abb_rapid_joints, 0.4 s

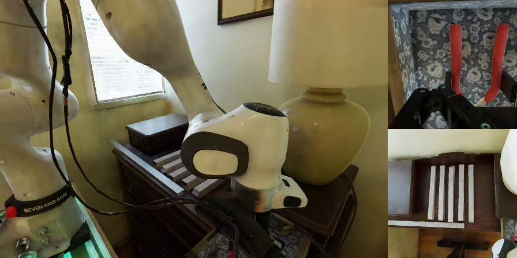R joints -66 20 10 -135 -7 154 -49, 290 -419 43, -1 1 -100, 0 100 1, 63. Camera 5 -563 463, 64 69 -35, 73 -68 -1
MoveAbsJ [-65.8,19.6,9.8,-134.7,-7.1,154.0,-49.1], vmax, fine, tool0;
g_MoveTo 63.4;

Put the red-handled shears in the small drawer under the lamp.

MoveAbsJ [-68.3,21.4,11.7,-135.0,-4.9,157.6,-53.0], vmax, fine, tool0;
g_MoveTo 28.3;
